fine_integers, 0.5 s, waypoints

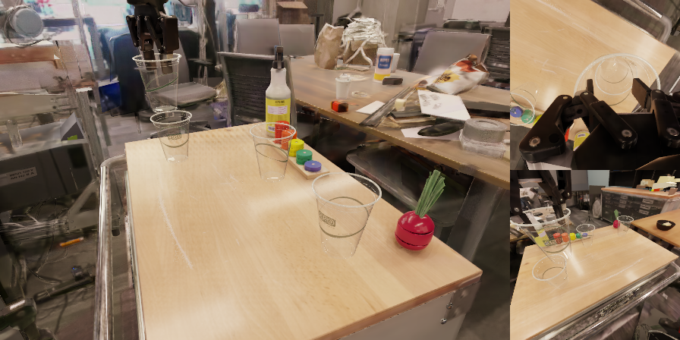R 571 270 226, 2 -1 -100, -1 100 -1, 54. Camera 207 -332 343, 65 61 -46, 68 -73 -2
57123,26965,22608,-154,31228,-115,5425

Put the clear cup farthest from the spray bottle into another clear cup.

59155,29050,21588,-9,31425,-129,5467
